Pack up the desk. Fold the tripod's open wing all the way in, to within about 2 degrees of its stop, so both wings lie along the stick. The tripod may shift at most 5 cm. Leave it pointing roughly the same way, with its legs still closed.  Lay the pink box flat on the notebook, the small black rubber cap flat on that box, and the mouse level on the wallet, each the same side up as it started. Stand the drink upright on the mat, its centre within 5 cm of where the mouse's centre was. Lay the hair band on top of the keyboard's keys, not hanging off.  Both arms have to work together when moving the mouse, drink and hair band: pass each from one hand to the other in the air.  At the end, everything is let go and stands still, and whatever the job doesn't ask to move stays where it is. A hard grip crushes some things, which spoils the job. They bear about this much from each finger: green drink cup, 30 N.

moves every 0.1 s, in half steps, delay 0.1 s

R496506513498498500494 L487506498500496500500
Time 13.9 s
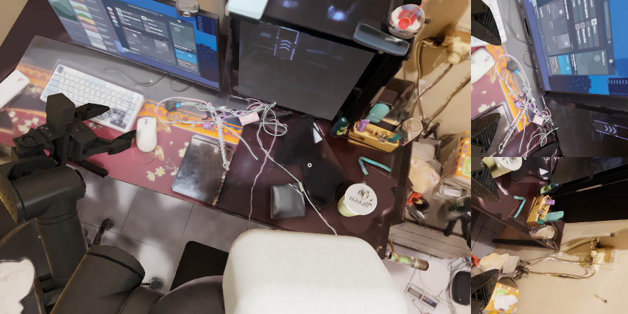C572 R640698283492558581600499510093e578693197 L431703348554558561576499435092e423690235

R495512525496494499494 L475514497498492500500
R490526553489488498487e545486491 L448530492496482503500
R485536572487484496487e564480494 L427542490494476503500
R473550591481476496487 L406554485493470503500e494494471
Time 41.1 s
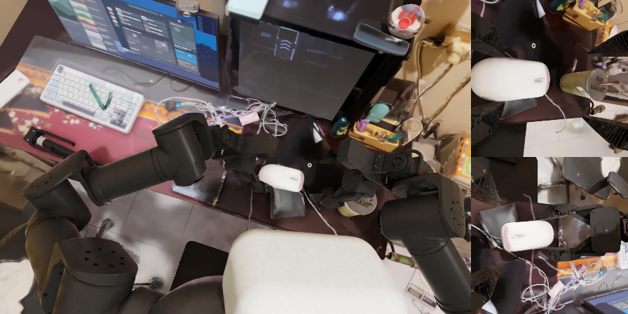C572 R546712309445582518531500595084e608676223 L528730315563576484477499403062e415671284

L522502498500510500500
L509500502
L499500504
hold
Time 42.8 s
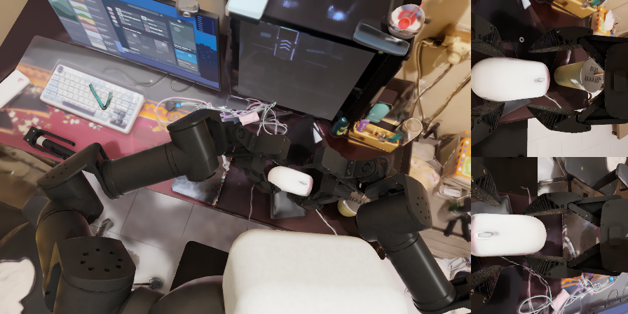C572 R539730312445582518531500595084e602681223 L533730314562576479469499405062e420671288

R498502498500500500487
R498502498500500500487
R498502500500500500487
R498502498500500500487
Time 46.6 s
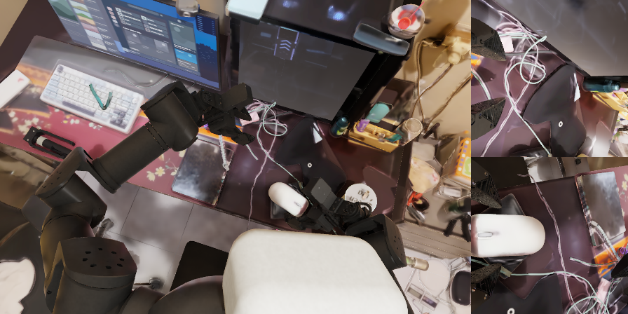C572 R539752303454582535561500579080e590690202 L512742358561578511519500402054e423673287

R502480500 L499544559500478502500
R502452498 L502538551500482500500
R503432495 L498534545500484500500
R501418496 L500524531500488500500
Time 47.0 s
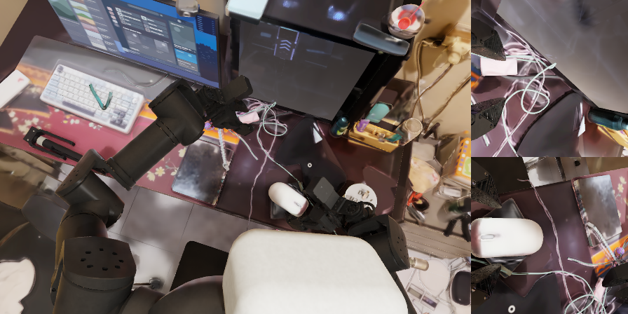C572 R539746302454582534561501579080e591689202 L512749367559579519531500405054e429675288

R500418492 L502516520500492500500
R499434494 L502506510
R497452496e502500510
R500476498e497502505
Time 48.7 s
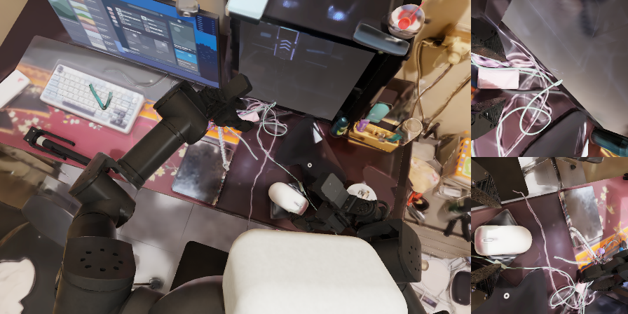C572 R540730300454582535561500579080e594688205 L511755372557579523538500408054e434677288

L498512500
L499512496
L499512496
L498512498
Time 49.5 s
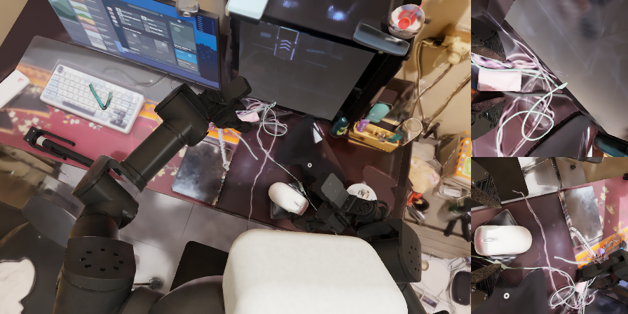C572 R540730300454582535561500579080e594688205 L511758373557578525540500408054e435678288

L499510496
L499512496
L501512496
L499512496
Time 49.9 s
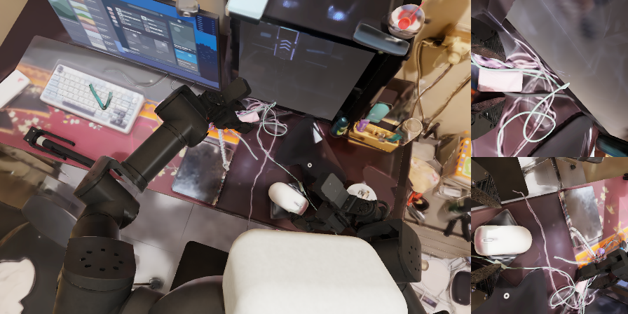C572 R540730300454582535561500579080e594688205 L512759373557578525540501408054e436678288

L500500500
L500500500500500500500
hold
L499504496
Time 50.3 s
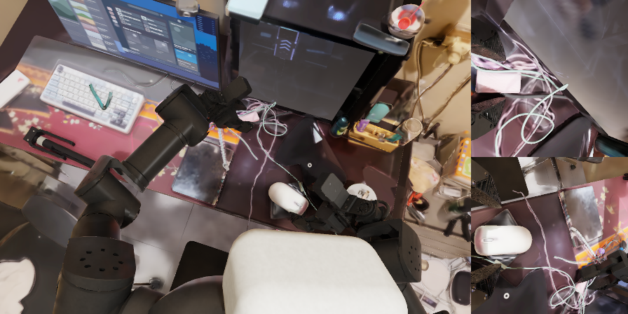C572 R540730300454582535561500579080e594688205 L512759373557578525540501408054e436678288

L500502498
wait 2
L497498493
L495494487498500500500
L496496491498500500494
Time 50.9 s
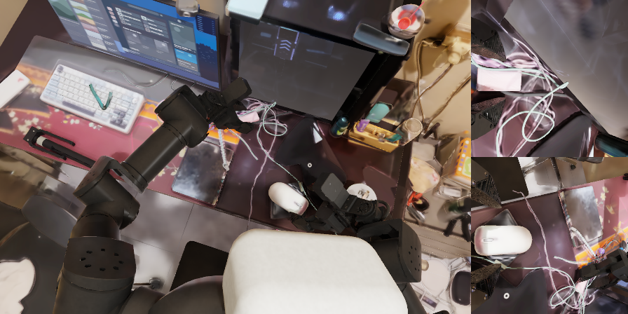C572 R540730300454582535561500579080e594688205 L511759372557578525540500408054e436678288

L500498498498500500494
L498500500498500500487
L500498502500500500487
L502500500500500500487
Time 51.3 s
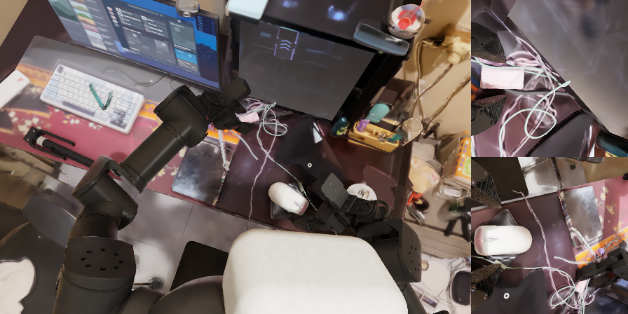C572 R540730300454582535561500579080e594688205 L511758372557579524540500408044e435678287

L500500500500500500487
L502500500500500500487
L502500500500500500487
L500500500500500500488
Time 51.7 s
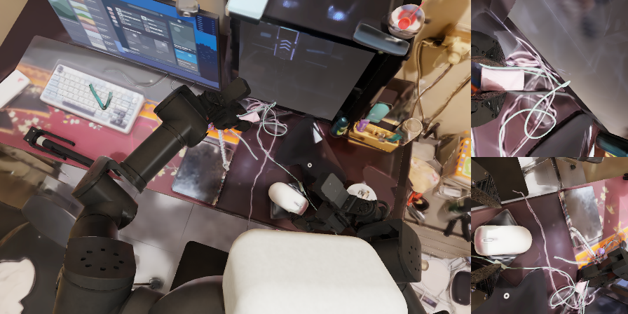C572 R540730300454582535561500579080e594688205 L511758372557579524540500408033e435678288

L500500500500500500494
L500500500500500500494
R500492498500500500513 L500490498500500500494
R502486498500500502513 L497482494500500500504
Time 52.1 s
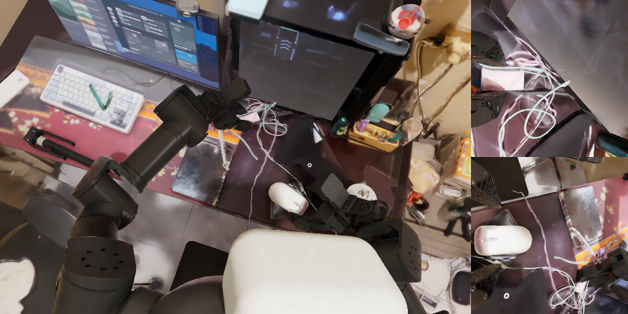C572 R539730300454582535561501579082e594688205 L511758371557579524540499408033e434678287

R503470495502502502510 L483468483502498500500
R507460495502504502505 L468462470
R505448495505502503500 L447462447500494500500
R509442494505502503500e503498504 L434464431500492500500
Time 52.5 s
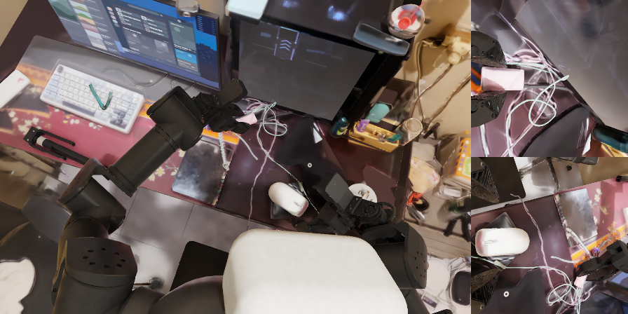C572 R539724298453581536562501578092e595687206 L507752366557579525541500409033e427678283

R517446495505504503500e501498496 L419478418502490500500
R521454494505504505500 L410490411502490500500
R537470491505504503500 L407504406498490502500e424496392
R547482489503504504500 L409510407498490502500e436492388
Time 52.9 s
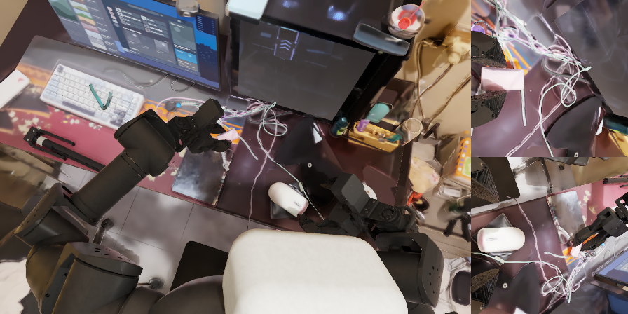C572 R543713297452578540564500577092e596687204 L491748350555578529547500412033e410678267

R557494487503504504500 L426516422500490500500
R563500490505506503500e482502438 L435522437500492500500
R567504487503506504500e479502441 L460522459
R567506487501506504500 L473524477
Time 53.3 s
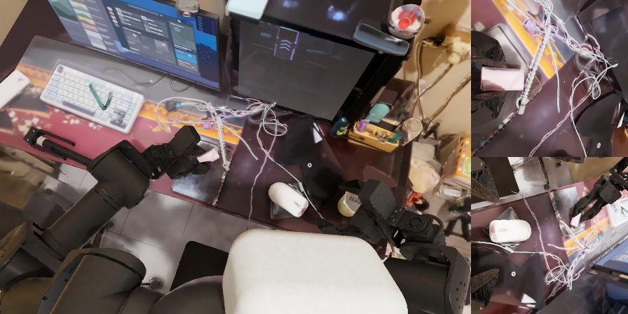C572 R554711296450575544565499576092e595686194 L478752335553578532552500415033e401676250

R569506487501506504500 L486516492
R569504487503506504500 L492514500
R569504487503508504500 L496506503500498502517
R567504487503506504500 L498504500500498500517
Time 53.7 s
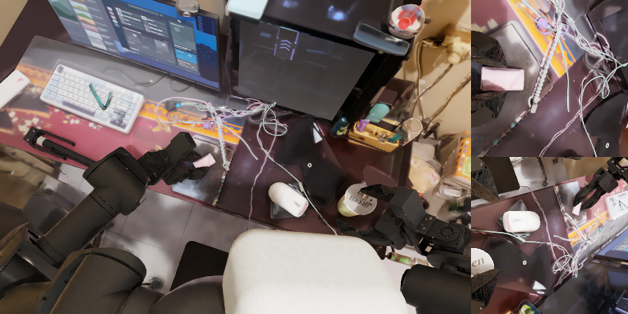C572 R568711293450572547568499573092e592685185 L476755334552579533553500415035e400675247

R565504488503506504500 L502498500500500500514
R567504487501506504500 L500498500500500500506
R566506485501506504500 L498490502
R567506487503506504500 L499480504
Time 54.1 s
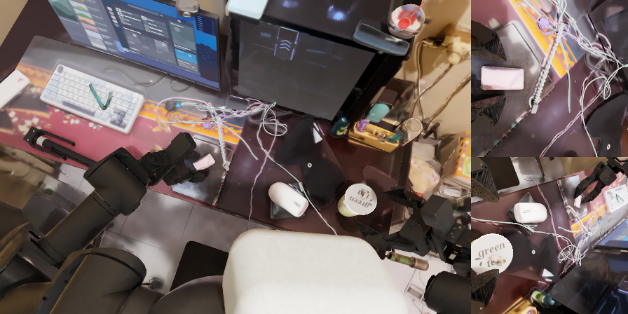C572 R579711292449570550570500572092e591685181 L476755333552579533553500415049e400675247

R555516490503506504500 L487468519498500502505
R548526493503506504500 L480460532499500504505
R533540494503504504500 L463454570501500506500
R526552495503504504500 L452456589499500504500
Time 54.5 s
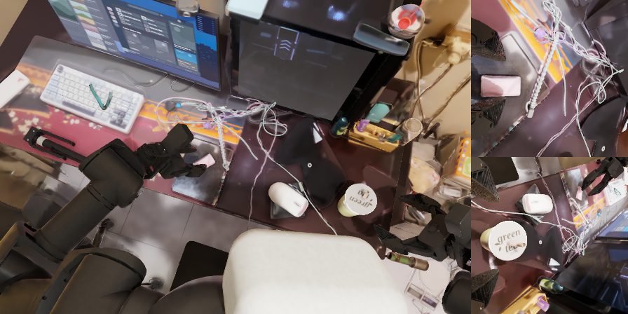C572 R589716290449567554572499569092e589685179 L473748339551580530553499415053e399673253

R515554495501504506500 L434468612499498506500
R513550495501504504500 L429480621499498506500
R510536498 L426496624499500506500
R506524497500502502500 L426506622499500506500
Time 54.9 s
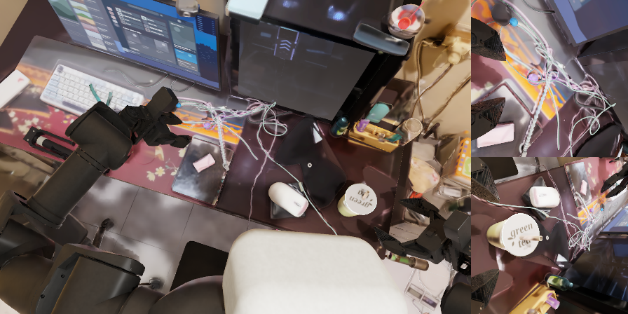C572 R592725290449565556574500568092e586685178 L460743362549582529552499415053e401669268

R502512498 L433514606497498507500e543494575
R500506498 L442516592497498507500e550498568
L466514566
L476508543
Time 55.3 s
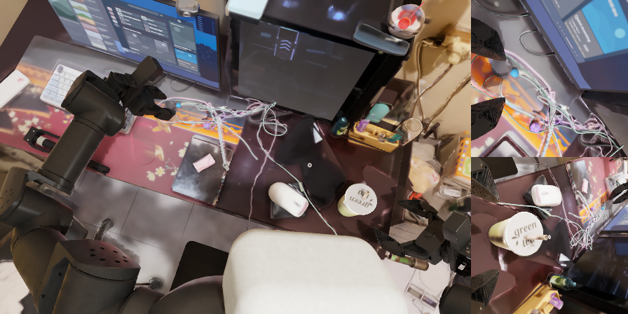C572 R592726290448564557574500567092e585686178 L449746379546584528553500415053e407667280

L490504520
L497502507
hold
hold
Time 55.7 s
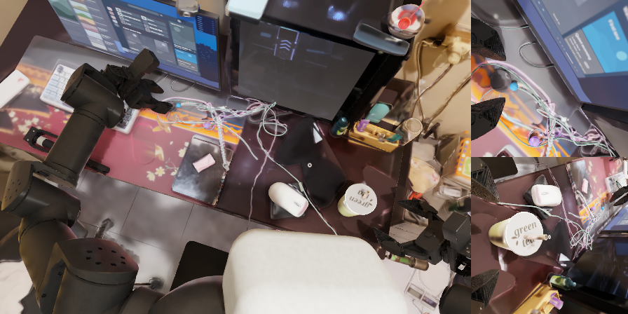C572 R592726290448564557574500567092e585686178 L447746383545584529553500415053e410667284

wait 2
R493510505 L500510500498496500500
R486520513 L502518500498492500500
R472532524 L504528497500490500500
R464540535 L504534497500488500500
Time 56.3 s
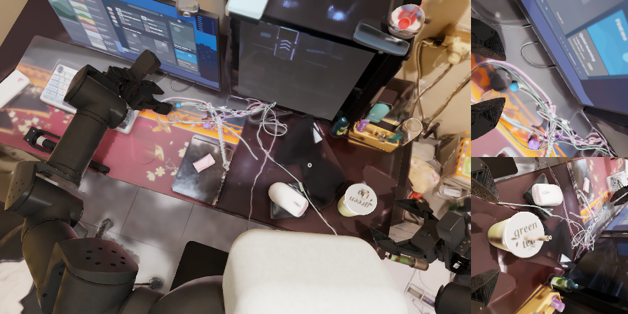C572 R590729292449564557574500567092e584686179 L447749383544585530556500417053e411668284

R458544538 L501536496498490500500
R459544540 L502534498498494500500
R468534533 L498528500
R475524527 L500520500
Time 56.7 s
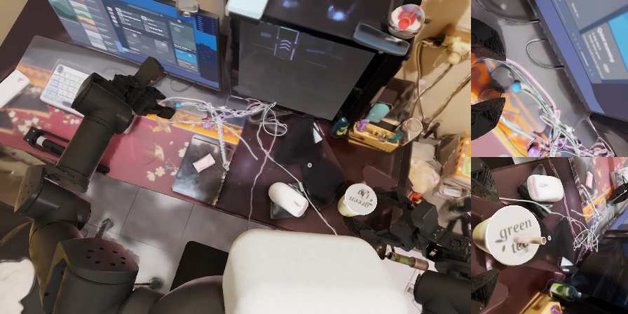C572 R582739300448564557574500567092e582689184 L448756383542585531560500420053e414670284

R485514519e512500510 L500512500
R490508512e515496505 L500510500
R497504505498500500495 L500504500502500500495
R498502502498500500495 L498502500500500500495
